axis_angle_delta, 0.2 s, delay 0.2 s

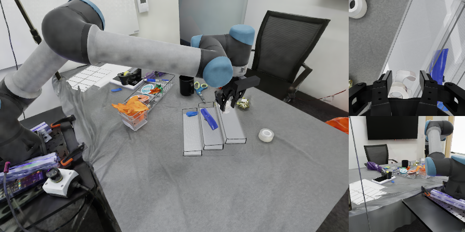R 761 -363 123, -1 1 -100, -98 22 1, 42. Camera 264 -727 611, 40 62 -67, 81 -58 -6

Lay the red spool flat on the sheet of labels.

position: 0.1 -0.1 2.9; rotation: -0.57 -0.82 0.01 0.4; gripper: 4.9
